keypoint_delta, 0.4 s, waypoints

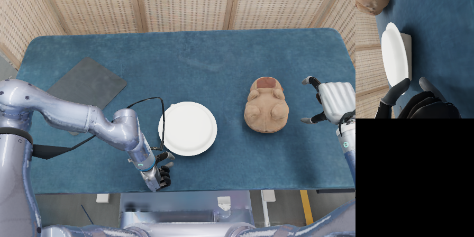R 354 628 366, -45 79 42, 5 -45 89, 94, tips -9 71 141, -15 154 147, -23 84 87, -35 87 69, -52 89 61. L -35 794 246, 34 51 79, -20 86 -47, 15, tips 24 101 108, 50 117 133, 41 86 80, 48 89 59, 62 90 47. Camera 844, -2 89 45, 100 2 0

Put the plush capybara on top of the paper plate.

R460499549583525462493539467t500501500i500499500l500500500 L468443487486516495490485514t502498504i500505502l500500500
